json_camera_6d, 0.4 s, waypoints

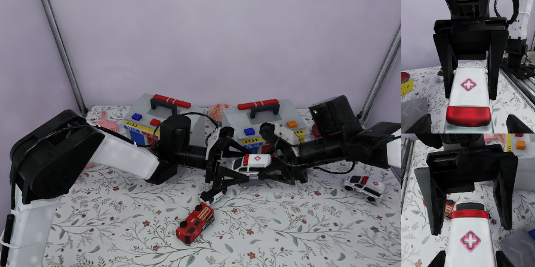R 153 78 644, -79 31 54, 25 -64 73, 44. L 107 79 660, 98 17 -11, -20 69 -70, 74. Camera 657, -1 -77 -64
{"right": {"position": [0.153, 0.078, 0.644], "rotation": [-0.566, -0.705, -0.428, 0.246, -0.640, 0.728], "gripper": 0.044}, "left": {"position": [0.107, 0.079, 0.660], "rotation": [0.045, -0.705, -0.708, -0.195, 0.689, -0.698], "gripper": 0.074}}

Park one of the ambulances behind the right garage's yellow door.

{"right": {"position": [0.153, 0.079, 0.642], "rotation": [-0.562, -0.707, -0.428, 0.251, -0.639, 0.727], "gripper": 0.000}, "left": {"position": [0.104, 0.079, 0.660], "rotation": [0.044, -0.704, -0.709, -0.193, 0.690, -0.698], "gripper": 0.075}}
